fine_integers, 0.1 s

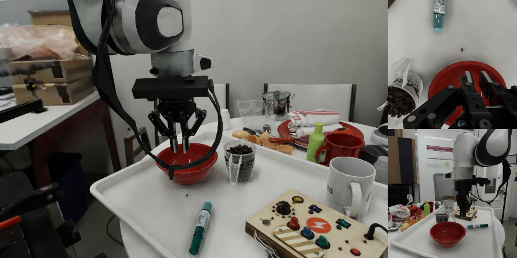R 476 80 127, -3 -2 -100, -68 74 0, 12. Camera 156 -364 403, 58 71 -39, 76 -65 -6
47633,8016,12746,11282,-28991,117,1167

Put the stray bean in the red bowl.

47129,5620,11904,11781,-29099,28,2648
